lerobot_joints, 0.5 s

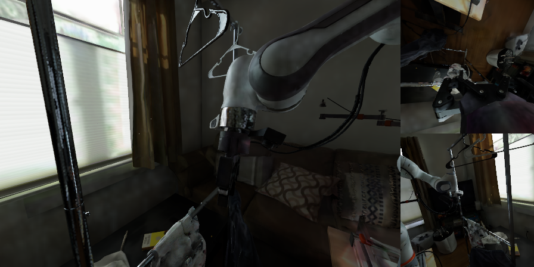R joints 16 -17 5 -142 22 127 -8, 404 218 580, -3 29 -96, -25 93 29, 89. Camera 260 510 802, 60 -78 -18, -80 -60 -1
{"j1.pos": 15.9, "j2.pos": -17.5, "j3.pos": 5.0, "j4.pos": -141.5, "j5.pos": 22.4, "j6.pos": 126.8, "j7.pos": -7.6, "grip.pos": 100}

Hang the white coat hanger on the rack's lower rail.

{"j1.pos": 9.8, "j2.pos": -37.1, "j3.pos": 3.1, "j4.pos": -141.7, "j5.pos": 15.3, "j6.pos": 115.2, "j7.pos": -1.2, "grip.pos": 100}
